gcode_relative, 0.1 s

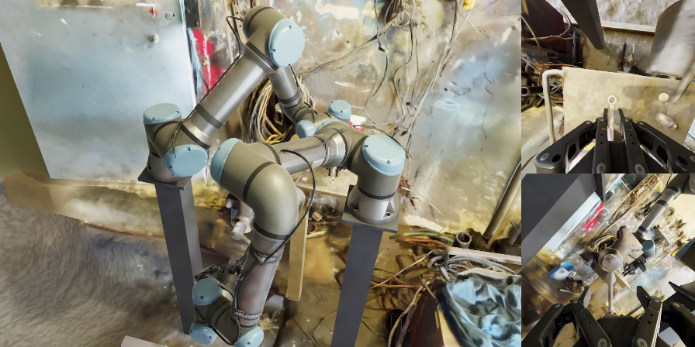R -147 39 34, 100 -4 0, -3 -66 75, 88. L 333 -173 26, 7 0 -100, -11 99 -1, 23. Camera -1098 -297 1243, 73 21 -66, 28 -96 0

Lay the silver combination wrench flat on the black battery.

T2 G91 G1 X-0.3 Y0.0 Z-1.2 A0.0 B0.0 C0.0 S22.9
